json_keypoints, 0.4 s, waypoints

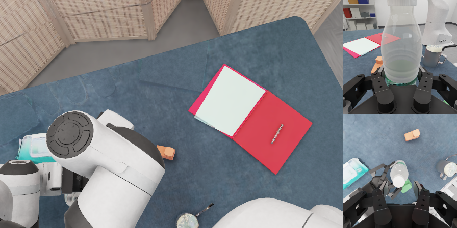R 293 113 302, 0 1 -100, -72 -70 -1, 50. L 291 123 134, -17 -92 -34, -98 18 0, 56. Camera 154 0 1050, 30 -7 -95, -24 -97 0
{"right": {"points": [292.3, 112.2, 422.1, 317.7, 137.0, 302.3, 267.8, 88.5, 301.9]}, "left": {"points": [311.2, 233.6, 174.6, 253.4, 129.5, 133.7, 328.5, 115.8, 133.5]}}

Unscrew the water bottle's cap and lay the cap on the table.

{"right": {"points": [292.3, 117.9, 419.5, 317.5, 142.8, 299.6, 267.6, 94.3, 299.3]}, "left": {"points": [311.5, 233.5, 175.0, 273.0, 125.9, 134.1, 309.3, 119.3, 133.9]}}
